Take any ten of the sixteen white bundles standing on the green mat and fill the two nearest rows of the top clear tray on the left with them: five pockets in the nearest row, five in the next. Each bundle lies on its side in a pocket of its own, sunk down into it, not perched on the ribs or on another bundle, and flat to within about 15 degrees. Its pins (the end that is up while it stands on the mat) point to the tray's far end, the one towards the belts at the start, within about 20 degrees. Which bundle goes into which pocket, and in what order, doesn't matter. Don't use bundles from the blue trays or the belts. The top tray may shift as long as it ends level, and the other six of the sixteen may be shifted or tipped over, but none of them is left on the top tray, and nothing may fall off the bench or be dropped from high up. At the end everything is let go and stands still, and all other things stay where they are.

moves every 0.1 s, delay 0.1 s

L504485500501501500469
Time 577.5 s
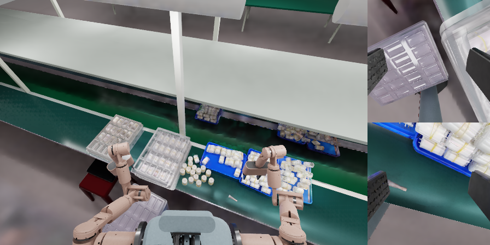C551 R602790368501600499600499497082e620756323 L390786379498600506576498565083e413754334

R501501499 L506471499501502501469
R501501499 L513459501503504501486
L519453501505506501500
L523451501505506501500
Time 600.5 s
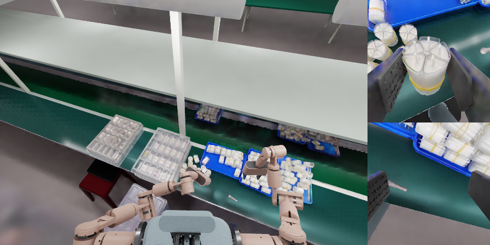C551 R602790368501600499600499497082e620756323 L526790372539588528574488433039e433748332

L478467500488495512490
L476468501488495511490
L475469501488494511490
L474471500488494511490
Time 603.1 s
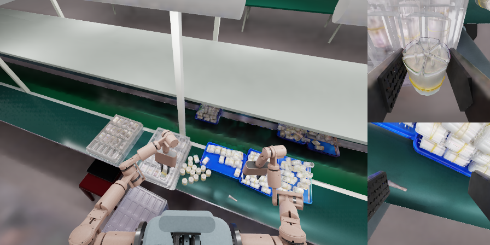C551 R602790368501600499600499497082e620756323 L456788380489596473593500462039e415715354

L503515498
L502515498
L500512499
L500506500500500500514
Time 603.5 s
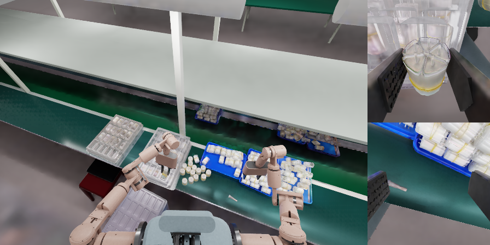C551 R602790368501600499600499497082e620756323 L456793379489595472593500463039e417720353

L499502500500500500513
L500500500500500500507
Le504503498
hold
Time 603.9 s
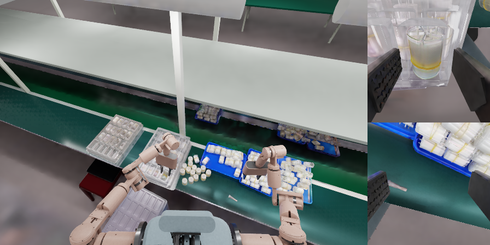C551 R602790368501600499600499497082e620756323 L456794380489596473593500463052e417721352

hold
L506487500504503497500
L513473500509505494500
L516474500512506491500
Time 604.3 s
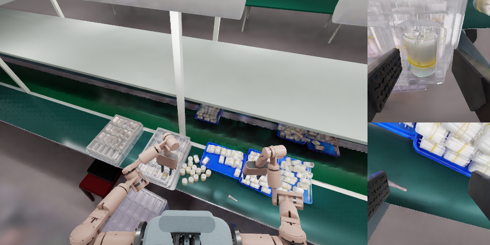C551 R602790368501600499600499497082e620756323 L460789379493597479591498459052e414723352

L516479500514507489500
L517483500514507488500
L518484501514507489500
L520483501515507489500
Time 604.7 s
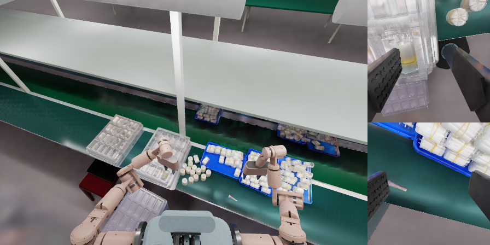C551 R602790368501600499600499497082e620756323 L468781378508600498585492448052e407729351

L522482501515507489500e494520492
L525481501515507489500e498520491
L528480500514507488500
L517487500508503493500
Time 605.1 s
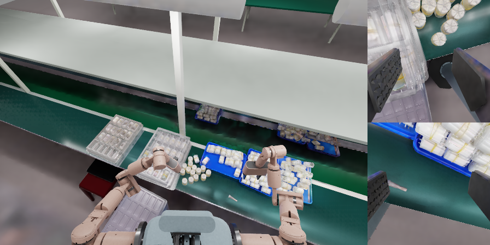C551 R602790368501600499600499497082e620756323 L479773377525595516577490437052e404735349

L503496502503500498500
L499499503
L499499503
L499499503
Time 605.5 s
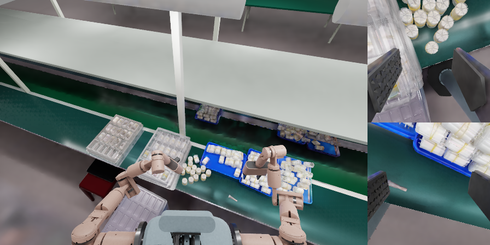C551 R602790368501600499600499497082e620756323 L480772377527595518577490436052e404736349

L499499503
L500499502
hold
hold
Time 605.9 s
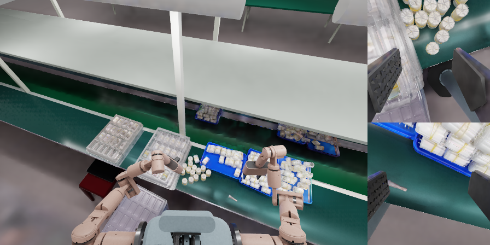C551 R602790368501600499600499497082e620756323 L479772378527595518577490437052e404737348

hold
L503502501500500499500e500502499
L511507503500501497500e502508496
L522513506501501493500e505516491
L532520509502502490500e507524486
L538526511503503489500e509529482
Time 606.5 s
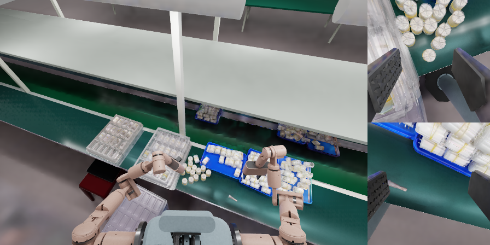C551 R602790368501600499600499497082e620756323 L487777381535592520574485435052e405743345

L542530513505502488500e511533477
L543533515507502488500e512536472
L542536514508503488500e513537468
L540538513510503489500e514537464
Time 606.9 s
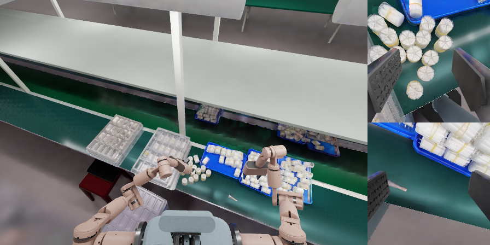C551 R602790368501600499600499497082e620756323 L505789387552581526568480429052e409756334

L536538510511503491500e514535461
L532537505512503492500e514532459
L528536500513504494500e513529458
L524534495513504496500e512525459
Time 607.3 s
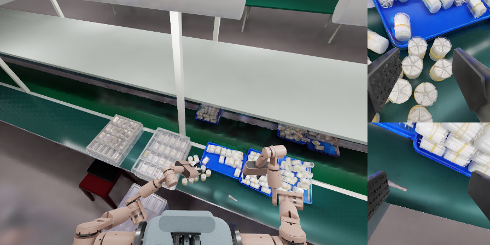C551 R602790368501600499600499497082e620756323 L518804391562569537561487422052e414769319

L521529492512504497500e512520462
L518525490511504498500e510516466
L515520489509503498500e508512472
L511514490506502499500e506508479
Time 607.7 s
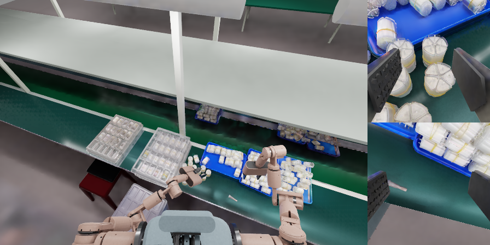C551 R602790368501600499600499497082e620756323 L526813388567559544556498417052e418776306

L507508493503501499500e504505487
L503503497e502502494
hold
hold
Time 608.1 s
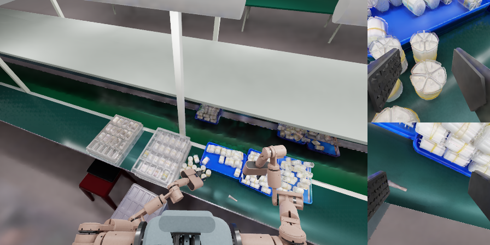C551 R602790368501600499600499497082e620756323 L527816386568557545556500417052e419778302

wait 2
L503505501
L506510503
L507512504
L507512504e499495512
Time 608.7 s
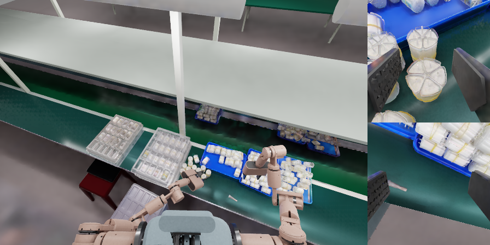C551 R602790368501600499600499497082e620756323 L529819386568557545556499417052e420777302

L507512504e498495513
L506510504
L505506508
L505504512
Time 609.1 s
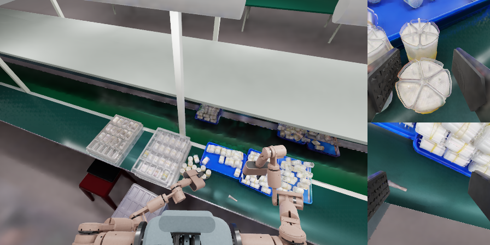C551 R602790368501600499600499497082e620756323 L532824388568558545555500417052e421775306

L505501511
L508500509e504491514
L511499509e506490515
L509499508
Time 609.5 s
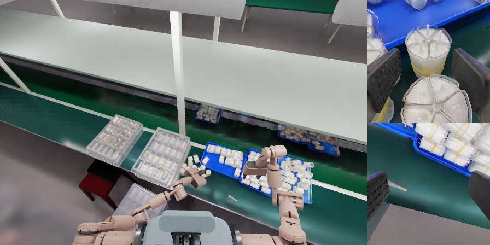C551 R602790368501600499600499497082e620756323 L535824392568558545556499417052e423773310

L505499504501501500478
L502499501500500500478
L500499500500500500489
L500500500500500500490
